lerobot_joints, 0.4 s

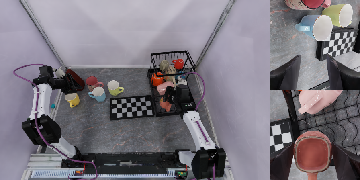R joints 4 72 55 -22 0 15, 358 -265 175, 78 6 -63, -9 -98 -20, 70. L joints 17 100 96 -58 34 -11, 398 325 213, 53 -43 -73, 17 -79 58, 48. Camera -94 -40 981, 53 0 -85, 0 -100 0
{"right_j1.pos": 4.1, "right_j2.pos": 72.5, "right_j3.pos": 55.3, "right_j4.pos": -21.9, "right_j5.pos": 0.2, "right_j6.pos": 15.2, "right_grip.pos": 80, "left_j1.pos": 17.2, "left_j2.pos": 100.4, "left_j3.pos": 96.0, "left_j4.pos": -58.2, "left_j5.pos": 34.0, "left_j6.pos": -11.1, "left_grip.pos": 55}

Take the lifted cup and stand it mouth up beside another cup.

{"right_j1.pos": -0.1, "right_j2.pos": 64.0, "right_j3.pos": 56.7, "right_j4.pos": -26.1, "right_j5.pos": -13.4, "right_j6.pos": 27.2, "right_grip.pos": 54, "left_j1.pos": 12.2, "left_j2.pos": 91.2, "left_j3.pos": 80.8, "left_j4.pos": -42.1, "left_j5.pos": 48.3, "left_j6.pos": -27.2, "left_grip.pos": 55}
